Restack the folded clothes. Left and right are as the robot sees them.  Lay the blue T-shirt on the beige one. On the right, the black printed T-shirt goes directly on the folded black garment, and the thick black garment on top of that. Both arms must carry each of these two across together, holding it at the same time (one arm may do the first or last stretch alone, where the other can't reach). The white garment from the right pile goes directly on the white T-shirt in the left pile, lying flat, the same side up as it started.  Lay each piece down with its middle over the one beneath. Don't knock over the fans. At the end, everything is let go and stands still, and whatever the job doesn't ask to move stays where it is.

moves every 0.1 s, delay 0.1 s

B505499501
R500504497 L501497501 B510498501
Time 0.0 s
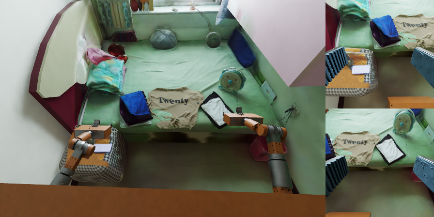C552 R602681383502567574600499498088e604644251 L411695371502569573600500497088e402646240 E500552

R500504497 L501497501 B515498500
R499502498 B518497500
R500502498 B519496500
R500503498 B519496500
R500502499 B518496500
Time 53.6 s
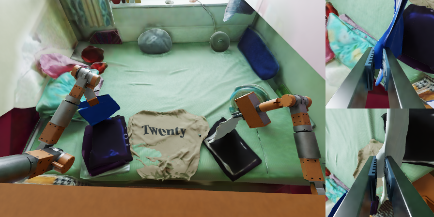C553 R598672372477589539544546422009e628637271 L400657395475589537549545425009e401629301 E500552

R500450504 L499446503
R501452503 L500447503
R500465502 L500461503
R500476502 L500474502
R500489501 L500488501
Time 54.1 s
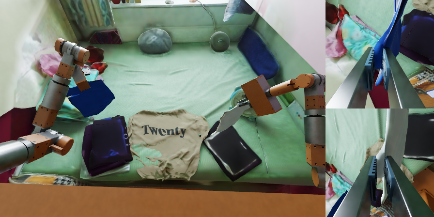C553 R598651372477589540544546423009e629631280 L400635395474589537549545425009e400620310 E500552

R500497501 L500496501
hold
hold
hold
hold
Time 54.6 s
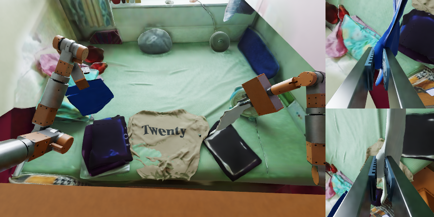C553 R598651372477589540543546423009e629631281 L400634395474589537548545425009e400619311 E500552

hold
hold
hold
hold
hold
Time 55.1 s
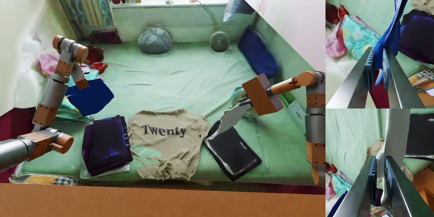C553 R598651372477589540543546423009e629631281 L400634395474589538548545425009e400619311 E500552

hold
hold
hold
hold
hold
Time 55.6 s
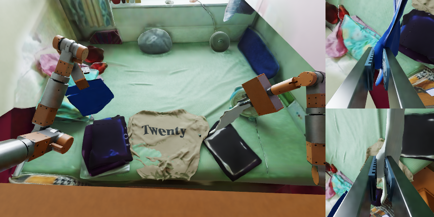C553 R598651372477589540543546423009e629631281 L400634395474589538548545425009e400619311 E500552

hold
hold
hold
hold
hold
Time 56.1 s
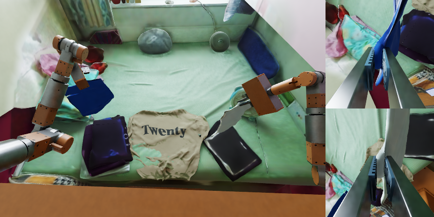C553 R598651372477589540543546423009e629631281 L400634395474589538548545425009e400619311 E500552

hold
hold
hold
hold
hold
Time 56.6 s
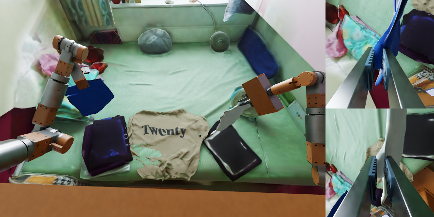C553 R598651372477589540543546423009e629631281 L400634395474589538548545425009e400619311 E500552

hold
hold
hold
hold
hold
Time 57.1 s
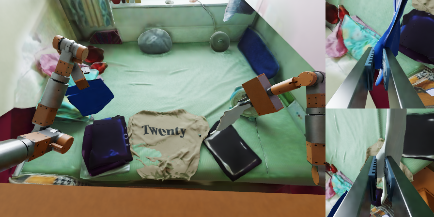C553 R598651372477589540543546423009e629631281 L400634395474589538548545425009e401619311 E500552

hold
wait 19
L505503503e503501500
L518510512501502501492e510501501
L537519522502505501492e520502502
L556528528502507502492e529501502
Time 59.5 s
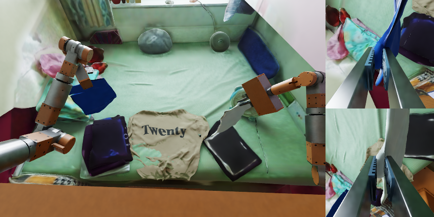C553 R598651373477589540543546423009e629631281 L411639402475588541544548424009e408619311 E500552

L572534531503509503492e537500502
L585537531505511503492e543500501
L596539528506513503492e546498500
L604537522507515503492e549495499
L608533514507517503492e549493497
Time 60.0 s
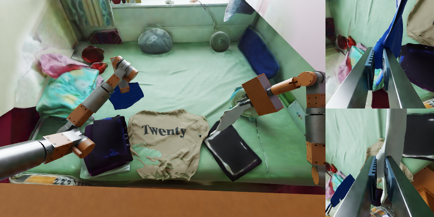C553 R598651372477589540543546423009e629631281 L454658415481582554526558423009e427618311 E500552

L607528506507518502492e548492495
L601522499507518501492e544491494
L587518493506516501492e537491493
L574513491506514501492e532491494
L555509491504511501492e524493495
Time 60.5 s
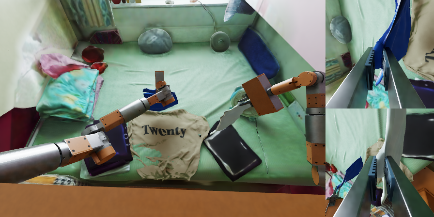C553 R598651372477589540543546423009e629631281 L503669413498573568501568427009e447614308 E500552

L531505494502506500492e514495497
L512501498e505498499
hold
hold
hold
